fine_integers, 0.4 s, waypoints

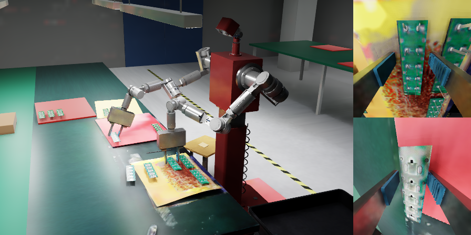R 640 -284 35, 41 1 -91, -91 -1 -41, 47. L 412 122 23, -1 0 -100, -100 0 1, 58. Camera 952 1678 860, -32 -88 -34, -94 34 0
63951,-28398,3485,-19928,19739,-4201,4666,41173,12222,2266,22135,-22175,-60,5763

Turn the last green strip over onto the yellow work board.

63976,-28565,3254,-19854,19834,-4205,3159,41177,12214,2268,22136,-22174,-55,5704
